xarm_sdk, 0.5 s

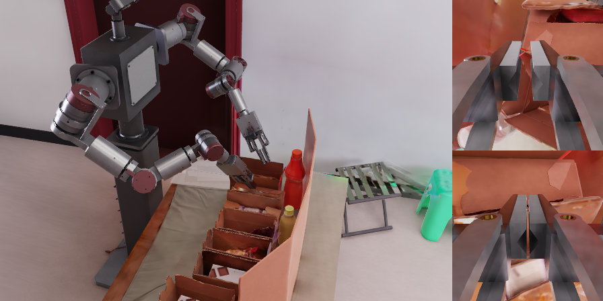R 493 -38 203, 39 43 -81, 92 -12 38, 1. L 520 59 270, 56 -29 -77, -82 -30 -48, 8. Camera 903 -1478 1393, -28 78 -56, 94 34 0
right.set_servo_cartesian([493.4, -37.6, 203.2, 154.9, -26.3, 94.3])
right.set_gripper_position(15)
left.set_servo_cartesian([520.3, 59.1, 270.3, -148.1, -24.1, -84.1])
left.set_gripper_position(83)

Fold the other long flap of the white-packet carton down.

right.set_servo_cartesian([493.0, -56.6, 200.2, 153.8, -9.2, 94.7])
right.set_gripper_position(165)
left.set_servo_cartesian([529.3, 72.8, 272.5, -146.9, -32.5, -77.9])
left.set_gripper_position(740)
